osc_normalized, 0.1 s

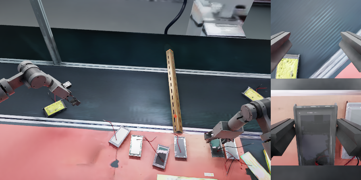R 487 -390 46, 18 1 -98, 1 -100 -1, 58. L 642 326 107, 31 -26 -91, -69 -72 -3, 72. Camera -18 -23 998, 64 3 -77, 7 -100 2

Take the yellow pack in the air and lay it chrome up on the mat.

[0.000, 0.000, 0.000, 0.000, 0.000, 0.000, -0.21, -0.005, 0.162, -0.073, 0.088, 0.021, -0.031, -1.00]
